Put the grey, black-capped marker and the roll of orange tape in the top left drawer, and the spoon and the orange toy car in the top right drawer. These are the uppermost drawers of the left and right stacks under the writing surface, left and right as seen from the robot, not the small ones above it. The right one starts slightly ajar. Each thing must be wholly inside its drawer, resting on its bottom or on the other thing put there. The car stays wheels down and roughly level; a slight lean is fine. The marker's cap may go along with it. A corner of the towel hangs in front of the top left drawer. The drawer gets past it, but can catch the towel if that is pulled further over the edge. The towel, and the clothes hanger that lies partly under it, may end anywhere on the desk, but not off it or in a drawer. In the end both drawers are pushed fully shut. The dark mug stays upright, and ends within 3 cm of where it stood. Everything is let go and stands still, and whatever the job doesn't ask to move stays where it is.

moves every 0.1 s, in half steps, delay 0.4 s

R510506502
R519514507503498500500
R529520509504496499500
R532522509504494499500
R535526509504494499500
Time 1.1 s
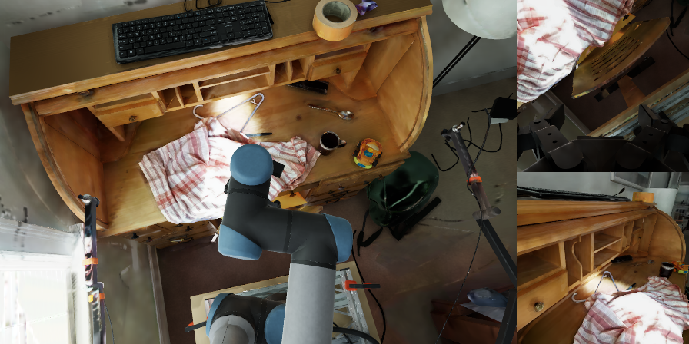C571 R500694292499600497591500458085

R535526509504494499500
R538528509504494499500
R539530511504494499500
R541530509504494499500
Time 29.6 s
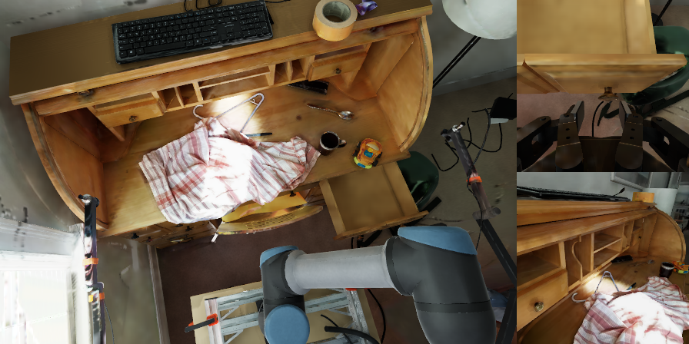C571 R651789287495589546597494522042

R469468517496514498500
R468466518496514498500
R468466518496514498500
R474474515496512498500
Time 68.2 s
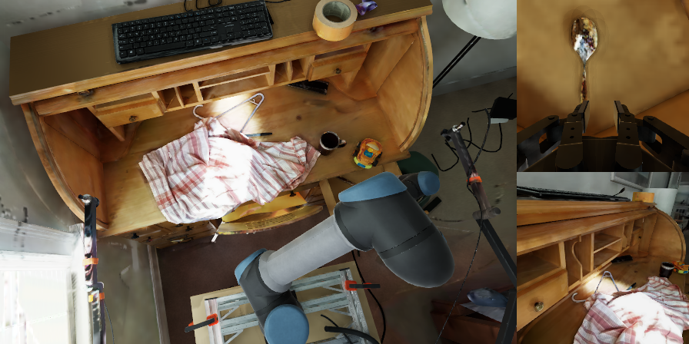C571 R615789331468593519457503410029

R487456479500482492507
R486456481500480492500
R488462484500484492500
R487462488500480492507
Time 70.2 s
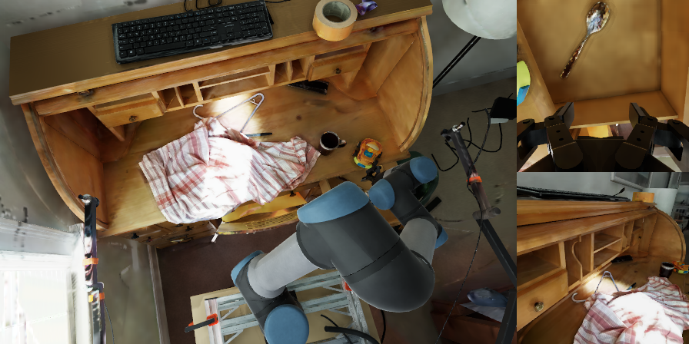C571 R605767323479598506506508401064

R492458518501466489507
R493456522502464487507
R497462521502470490507
R499464525502468490511
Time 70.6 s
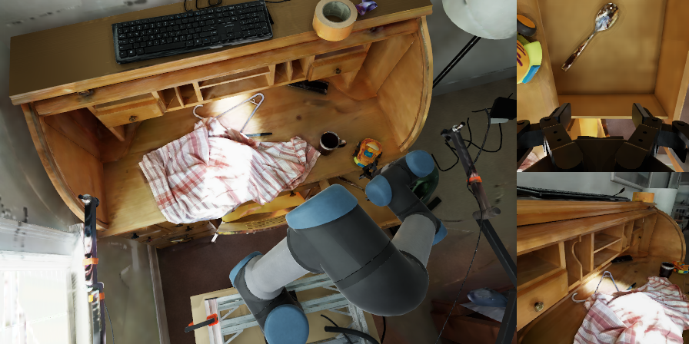C571 R603761324483598503523507403071

R501464528502468490507
R502464533502466490507
R502466533502468490507
R505466536502468490500
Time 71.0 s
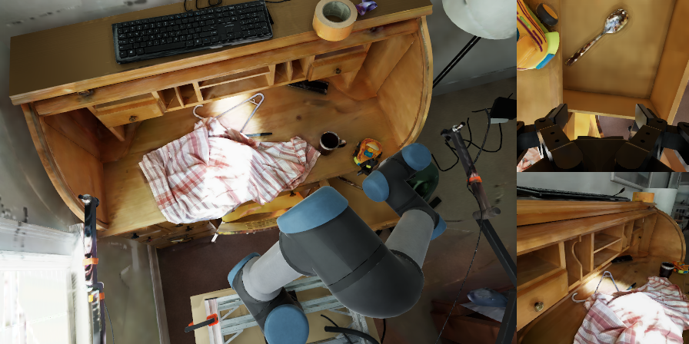C571 R602757326487599501536506407078

R508468539502470490500
R509468543505470490500
R510470544505468490500
R508476536503474492500
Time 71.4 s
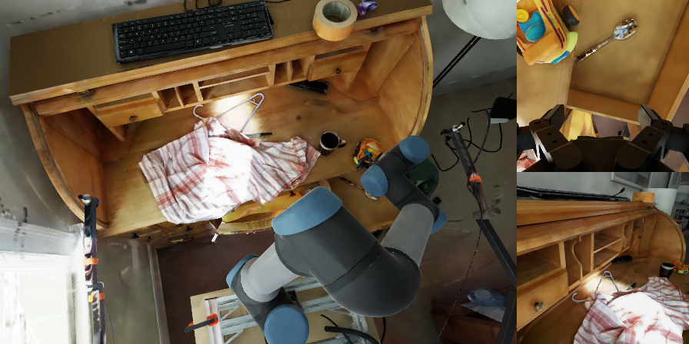C571 R602754329490599500549505413085

R509480537502476493500
R511482539502476493500
R512484543502476493500
R513484545502474493500
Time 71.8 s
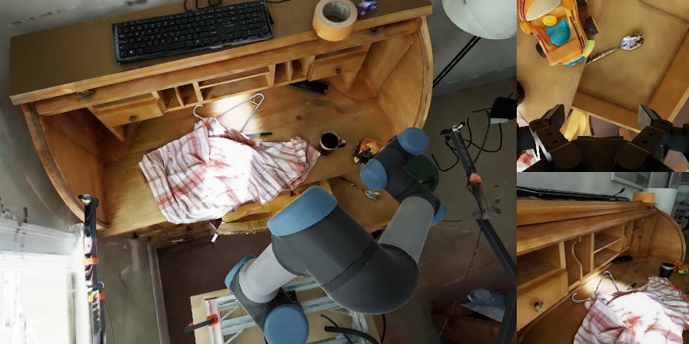C571 R602750334494600501560504420085

R513484547502474493500
R511488536502480496500
R511488536502480496500
R512490535502482496500
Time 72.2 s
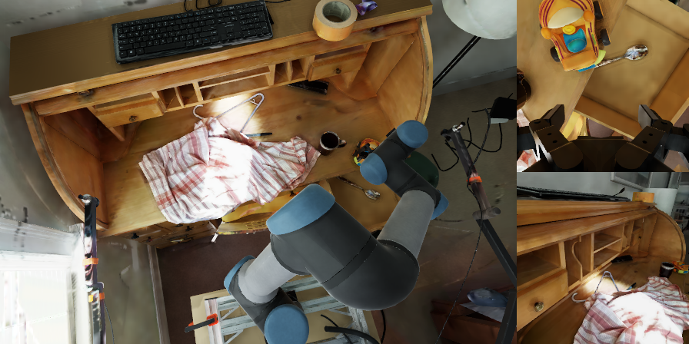C571 R603748338496600501567503425085

R511492536502482496500
R511492536502484496500
R511492533502484496500
R510494532500486497500
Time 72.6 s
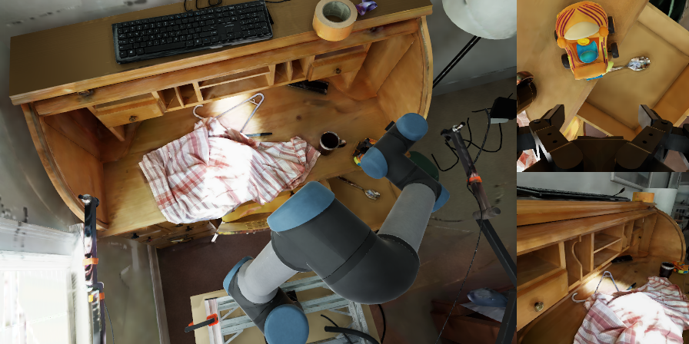C571 R605746343499600502574502433085

R510494529501486499500
R508494527501488499500
R509494525501488499500
R507496523501490499500
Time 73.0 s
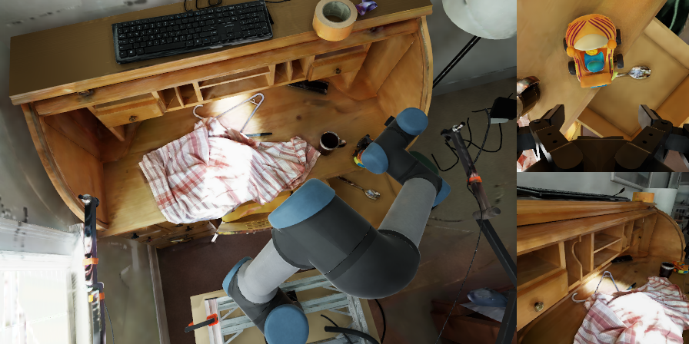C571 R606745346500600503578502438085

R506496519501492499500
R505498517501494499500
R503498516501494499500
R505498514500494497500
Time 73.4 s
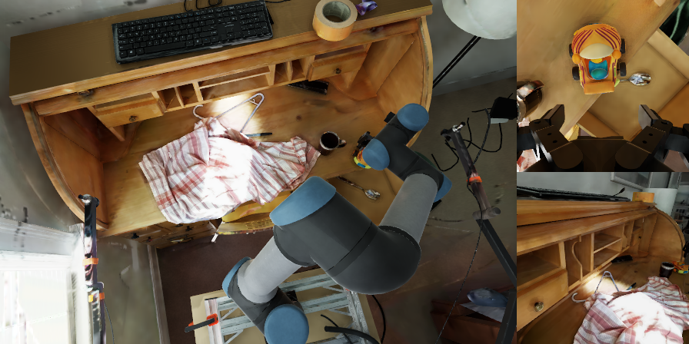C571 R607745350501600503582501443085

R505498514500494497500
R505498514
R505498514501494499500
R504498513
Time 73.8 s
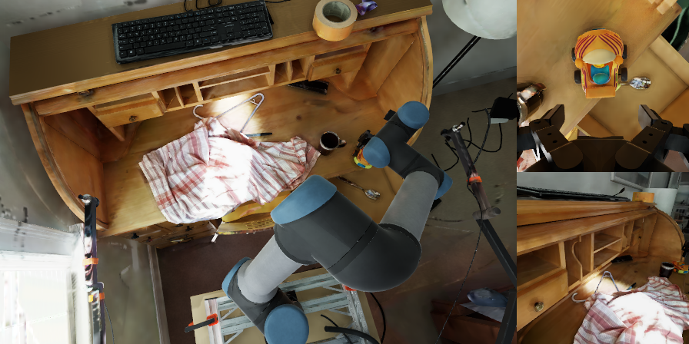C571 R608744351501600504583501445085

R504498513
R504498513
R504498513500496500500
R502498511
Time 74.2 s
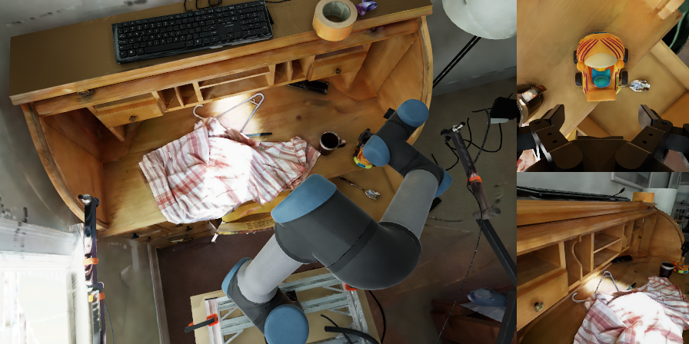C571 R608744353502600504585500447085

R502498511500496500500
R504498510
R504498510501496499500
R504498510
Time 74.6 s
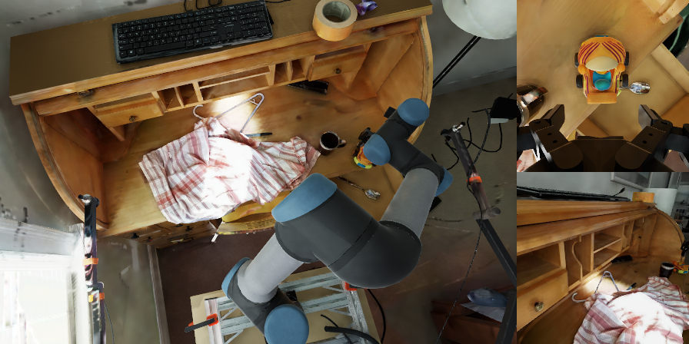C571 R609744354502600504586500448085

R504498510501496499500
R502498509
R501500507
R501500507
